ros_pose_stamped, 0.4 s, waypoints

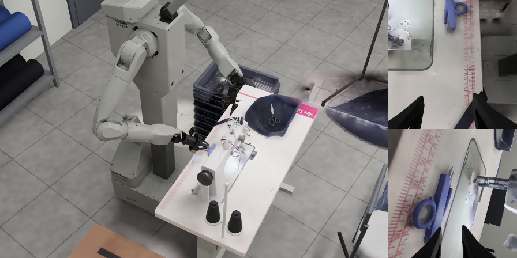R 383 -104 45, 70 49 -52, 43 28 86, 21. L 408 117 146, 1 -57 -82, -100 0 -1, 50. Base. Camera 1236 -1839 2166, -33 61 -72, 88 48 0
right_pose: {position: {x: 0.3833, y: -0.1044, z: 0.0446}, orientation: {x: 0.408, y: 0.769, z: 0.438, w: 0.225}}
right_gripper: {position: 0.0215}
left_pose: {position: {x: 0.4076, y: 0.1171, z: 0.1456}, orientation: {x: 0.675, y: -0.675, z: 0.215, w: 0.207}}
left_gripper: {position: 0.0501}
base: {forward: 0.0000, left: 0.0000, turn_left: 0.000}

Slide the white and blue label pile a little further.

right_pose: {position: {x: 0.3715, y: -0.1360, z: 0.0381}, orientation: {x: 0.453, y: 0.765, z: 0.400, w: 0.221}}
right_gripper: {position: 0.0108}
left_pose: {position: {x: 0.4076, y: 0.1171, z: 0.1456}, orientation: {x: 0.673, y: -0.675, z: 0.217, w: 0.210}}
left_gripper: {position: 0.0508}
base: {forward: -0.0005, left: -0.0007, turn_left: 0.000}
